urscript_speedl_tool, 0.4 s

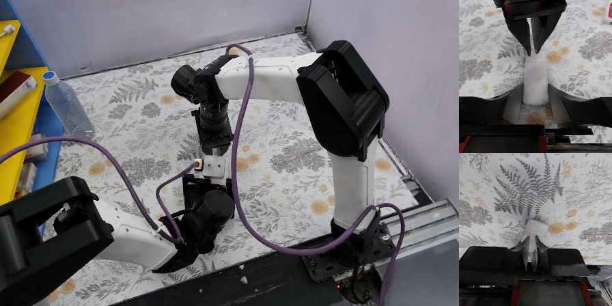R -39 649 451, -8 98 18, 98 4 21, 13. L -40 678 370, 11 36 93, 99 -1 -11, 54. Camera 702, 0 82 57, 100 0 0

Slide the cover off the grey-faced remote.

speedl(in_tool([-0.001, 0.000, 0.000, 0.02, 0.00, 0.00]), a=5) # right
rq_move(219) # right
speedl(in_tool([0.000, 0.000, 0.000, 0.00, 0.00, 0.00]), a=5) # left
rq_move(135) # left
